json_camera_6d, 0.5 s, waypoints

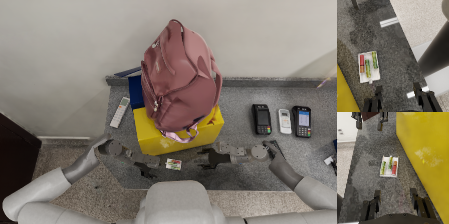R 144 214 1022, -89 17 42, 4 -90 44, 49. L -53 256 997, 65 48 59, -26 87 -42, 49. Camera 1091, 0 -44 -90
{"right": {"position": [0.144, 0.214, 1.022], "rotation": [-0.455, -0.409, -0.791, 0.039, -0.896, 0.442], "gripper": 0.049}, "left": {"position": [-0.053, 0.256, 0.997], "rotation": [0.713, -0.125, -0.690, -0.259, 0.868, -0.424], "gripper": 0.049}}

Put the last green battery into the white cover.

{"done": true}
